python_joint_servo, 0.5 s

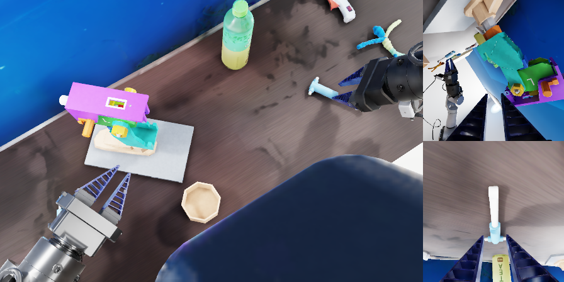R joints -3 -88 42 -92 -130 18 23, 302 -436 36, 38 22 -90, -51 86 0, 37. L joints 2 19 0 -96 105 61 32, 355 63 163, 47 -87 -14, 81 36 46, 23. Camera 136 6 878, 25 -15 -96, -52 -85 0
right.servo_j([-0.045, -1.536, 0.728, -1.605, -2.272, 0.307, 0.404])
right.gripper.move(0.037)
left.servo_j([0.030, 0.326, -0.004, -1.668, 1.835, 1.066, 0.553])
left.gripper.move(0.023)

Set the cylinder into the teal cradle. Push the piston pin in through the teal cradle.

right.gripper.move(0.036)
left.servo_j([0.061, 0.278, 0.069, -1.818, 1.419, 1.135, 0.032])
